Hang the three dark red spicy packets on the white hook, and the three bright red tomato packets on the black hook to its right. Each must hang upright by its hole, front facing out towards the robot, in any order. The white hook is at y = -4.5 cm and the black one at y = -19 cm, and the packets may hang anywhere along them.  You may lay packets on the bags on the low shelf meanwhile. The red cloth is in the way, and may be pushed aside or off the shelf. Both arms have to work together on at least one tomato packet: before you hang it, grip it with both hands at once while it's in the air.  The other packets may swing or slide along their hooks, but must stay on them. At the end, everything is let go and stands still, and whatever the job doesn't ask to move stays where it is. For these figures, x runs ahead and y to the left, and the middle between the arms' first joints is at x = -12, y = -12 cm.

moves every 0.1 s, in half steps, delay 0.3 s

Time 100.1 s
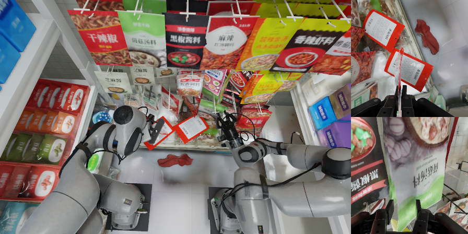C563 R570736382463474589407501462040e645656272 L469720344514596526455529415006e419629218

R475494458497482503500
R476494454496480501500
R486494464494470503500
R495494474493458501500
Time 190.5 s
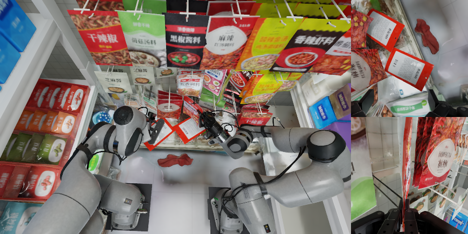C563 R536734382434473571426505433005e639658290 L469720344514596526455530416090e420629217

R499520520
R498520518
R498520515
R498520515
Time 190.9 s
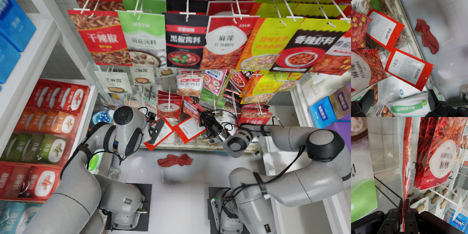C563 R536734383434473570426505433006e639658291 L469720344514596526455530416090e420629217

R498518515
R498514510
R498508504
hold
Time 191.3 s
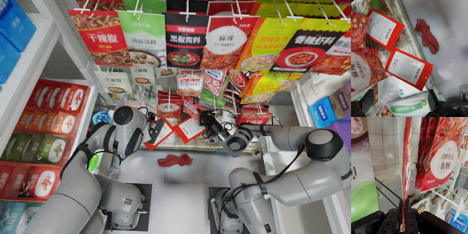C563 R536735384435473571426504433006e639660292 L469720344514596526455530416090e420629217

R499500493
R500500492
R500500492
R500500492
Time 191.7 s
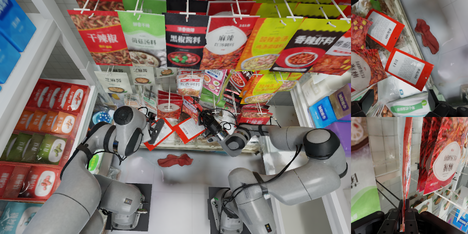C563 R536737386436471571425502433006e640663294 L469720344514596526455530416090e420629217

R500500492
R500500492
R500500492
R499500493
R499500493
R499500493
R499500493
R497500494
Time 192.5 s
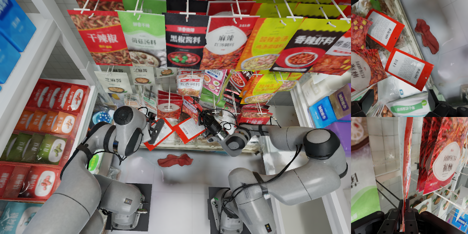C563 R536737386435471571426503433006e640663293 L469720344514596526455530416090e420629217

R499500496
R499500496
hold
hold
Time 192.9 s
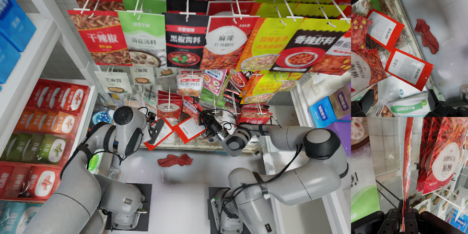C563 R536737386435472570426504433006e640662293 L469720344514596526455530416090e420629217

hold
hold
hold
hold
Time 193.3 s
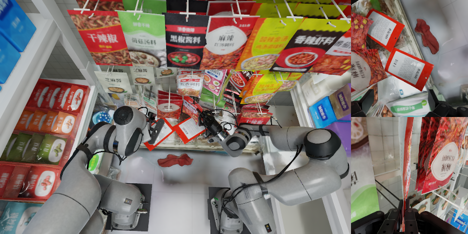C563 R536736385435472570426503433006e640662293 L469720344514596526455530416090e420629217

R498500518499506501495
R496500537499510501495
R495500554499518501495
R495502571500522500495
R496502581503526500495
R497502588504528502495
R497502576503522503495
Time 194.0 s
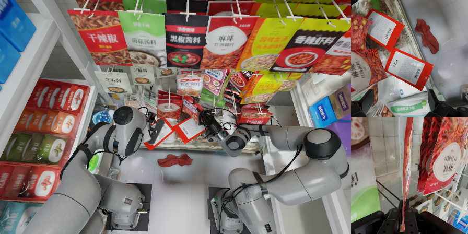C563 R536736387437473573424503435006e639662293 L469720344514596526455530416090e420629217

R498502559504518504495
R501502545503512506495
R501500537504512504495
R501502537504510504523
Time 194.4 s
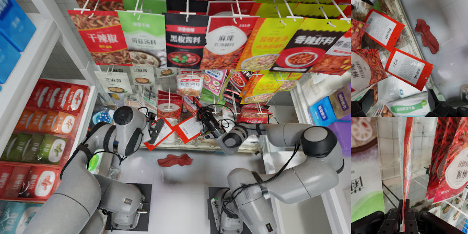C563 R535737393442474577419504441006e638663296 L469720344514596526455530416090e420629217

R503502535503510503523
R502502531503508506522
R496502520501506504509
R513500485
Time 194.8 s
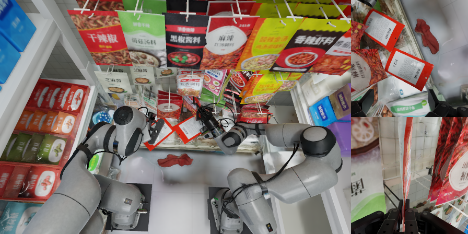C563 R535737395444474579418504443013e639665297 L469720344514596526455530416090e420629217

R531498454
R548494425
R560492400
R555488400
